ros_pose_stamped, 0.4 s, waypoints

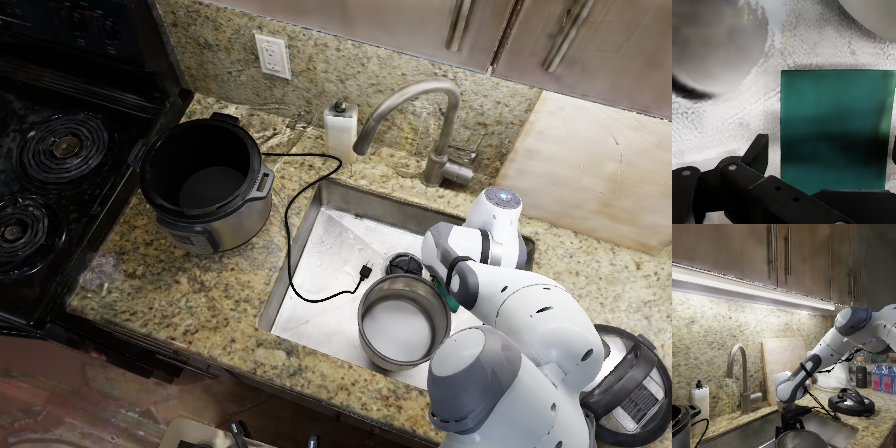R 565 -195 18, -21 4 -98, 23 97 -1, 85. Camera 147 -18 1105, 43 11 -90, 25 -97 0
pose: {position: {x: 0.5652, y: -0.1954, z: 0.0177}, orientation: {x: -0.115, y: -0.988, z: -0.007, w: 0.108}}
gripper: {position: 0.0848}

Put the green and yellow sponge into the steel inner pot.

pose: {position: {x: 0.5695, y: -0.1955, z: 0.0127}, orientation: {x: -0.120, y: -0.987, z: -0.012, w: 0.104}}
gripper: {position: 0.0846}
